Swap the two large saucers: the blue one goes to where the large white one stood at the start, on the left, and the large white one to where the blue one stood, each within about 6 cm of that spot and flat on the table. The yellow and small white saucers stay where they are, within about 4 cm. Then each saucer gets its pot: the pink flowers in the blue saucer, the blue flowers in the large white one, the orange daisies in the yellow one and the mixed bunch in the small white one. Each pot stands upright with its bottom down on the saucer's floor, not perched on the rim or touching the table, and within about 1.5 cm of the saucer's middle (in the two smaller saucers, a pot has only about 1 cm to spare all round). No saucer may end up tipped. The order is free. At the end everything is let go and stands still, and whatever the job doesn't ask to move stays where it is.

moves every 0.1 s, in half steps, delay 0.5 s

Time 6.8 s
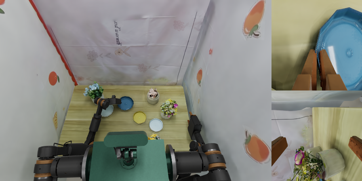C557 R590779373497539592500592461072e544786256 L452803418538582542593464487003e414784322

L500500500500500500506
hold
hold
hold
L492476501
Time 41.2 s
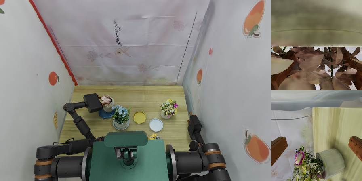C557 R590779373497539592500592461072e544786256 L434768401578542546450500586050e427775323

hold
L500512500
L502524501
L502530501
L503530500
L501526498
L500520500
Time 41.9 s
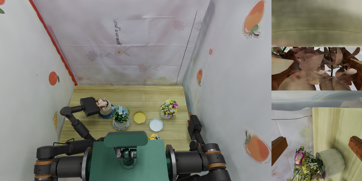C557 R590779373497539592500592461072e544786256 L430770398577543548447500585050e427776320

L500514500
L500508500
L500504500
L500502500500500500514
L500502500500500500510
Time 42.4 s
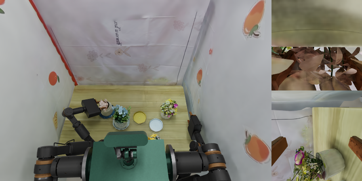C557 R590779373497539592500592461072e544786256 L431776398577543548447500585050e428778317

L500500500500500500507
hold
hold
hold
L490496493
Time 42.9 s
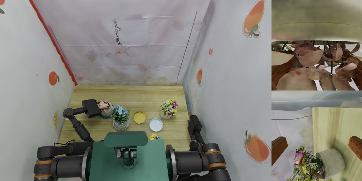C557 R590779373497539592500592461072e544786256 L431778398577543547447500585057e427779316

L481490489
L478488489
L481490489
L481490489
L479490488
L480490490
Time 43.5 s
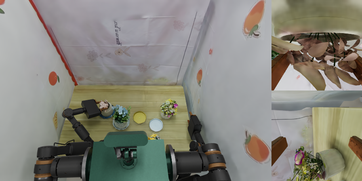C557 R590779373497539592500592461072e544786256 L429778397577543547447501585061e427779316

L483490493
L486492492
L484482491500500500512
L481472489500500500512
L480466490500500500505
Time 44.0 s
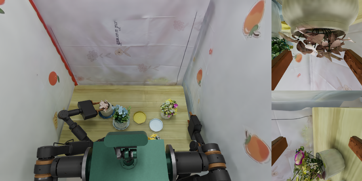C557 R590779373497539592500592461072e544786256 L424775394577543547447501585061e423780319

L480466490
L488480496
L497496500
hold
hold
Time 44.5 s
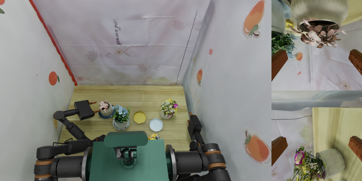C557 R590779373497539592500592461072e544786256 L419769391577543547448501585072e420779322

R498500499e504502498
R488504496500496507500e508500489
R474512491498492513500e515500479
R465516487497490518500e523496465
R454520479498488523500e529494452
R445522470495486528500e534488443
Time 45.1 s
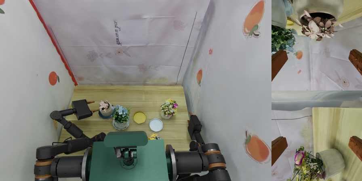C557 R590779373497539592500592461072e545785255 L417767390577543547447501585072e419778325

R438526460490482535500e542488442
R433524452489482536500e547482435
R430522443485484541500e547472428
R427520433482482546500e551466426
R431516425479484546500e554462428
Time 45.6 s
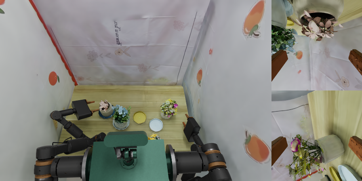C557 R580783369482538591487590459072e550784246 L417767390577543547447501585072e419778325

R434508420475486549500e551454429
R436502417472486549500e552452434
R444496418472488546500e552448439
R451490421470490545500e549446446
R458484428470492542500e544448453
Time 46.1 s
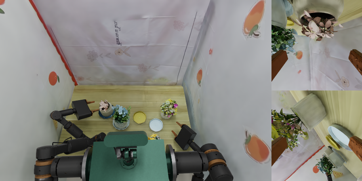C557 R558788353449535579458570442072e563776227 L417767390577543547447501585072e419778325

R467484437472494536500e541452460
R475484445474496533500e535456466
R483484456479496526500e528462475
R488488469484498518500e520472482
R493494483490500510500e513482489
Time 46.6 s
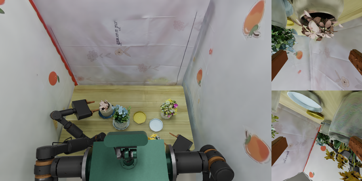C557 R544785333429526565443532424072e575764212 L417767390577543547447501585072e419778325

R497500493e505494496
hold
hold
hold
hold
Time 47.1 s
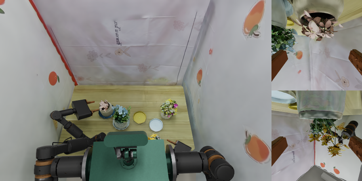C557 R539781321421519558441501419072e582755205 L417767390577543547447501585072e419778325

R491502506500500500495
R482504512500500500495
R483502510502500501489
R483502510502500501489
R479506515500500500493
R478504516
R478504516
R481504513
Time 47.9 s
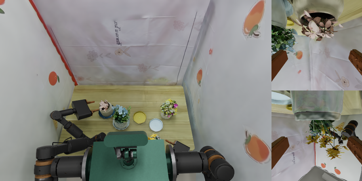C557 R536781323420519558441500419062e581756206 L417767390577543547447501585072e419778325

R481502513
R479504515
R478504516
R477504515
R482502512
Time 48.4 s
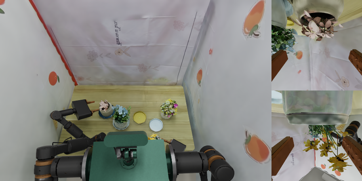C557 R531783326420519558442501419056e578760209 L417767390577543547447501585072e419778325

R487504508499500502495
R490508507500500500495
R495506504500500500489
R499502502500500500489
R500500500500500500489
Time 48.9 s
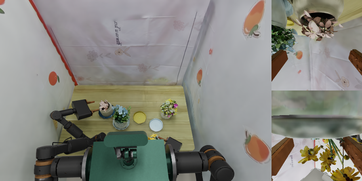C557 R526784330420519558442501419056e574763212 L417767390577543547447501585072e419778325

R500500500500500500489
R500500500500500500489
R500500500500500500489
R500500500500500500489
R500500500500500500495
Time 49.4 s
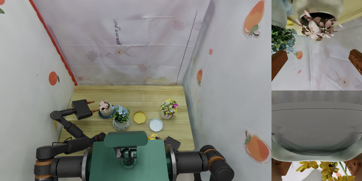C557 R524785331420519557441500419039e573765213 L417767390577543547447501585072e419778325

R500500500500500500495
R500486500500500500495
R500472500500500500505
R491454516
R482440532
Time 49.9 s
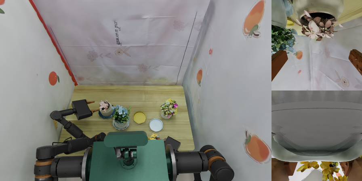C557 R524785331420519558441500419033e572765213 L417767390577543547447501585072e419778325

R475442549
R468448561
R470454555
R475458549
R487478528
